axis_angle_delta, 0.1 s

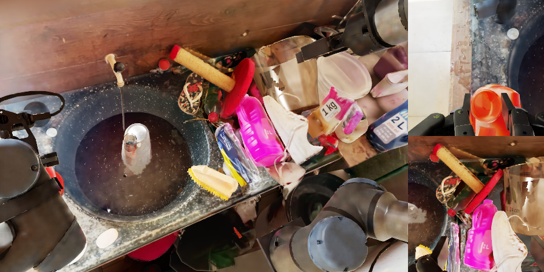R 371 -361 575, 45 -2 -89, -1 -100 2, 88. L 435 271 323, 43 13 -89, 0 -99 -14, 36. Camera 105 131 982, 35 -37 -86, -42 -88 21

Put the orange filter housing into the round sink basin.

left position: -0.2 -1.0 1.0; rotation: 0.38 -0.90 -0.20 0.2; gripper: 0.0
